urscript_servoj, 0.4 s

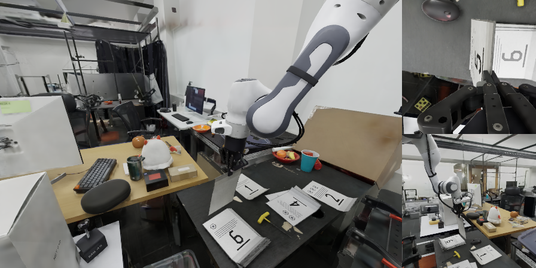R joints 12 29 4 -121 -10 156 -64, 577 162 250, 10 1 -100, -99 7 -10, 3. Camera 241 588 615, 72 -60 -36, -64 -77 0
servoj([0.2045, 0.5114, 0.0614, -2.1161, -0.1715, 2.7203, -1.1195])
rq_move(247)

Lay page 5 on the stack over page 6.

servoj([0.2940, 0.5499, 0.0318, -2.1655, -0.2214, 2.7896, -0.9934])
rq_move(255)
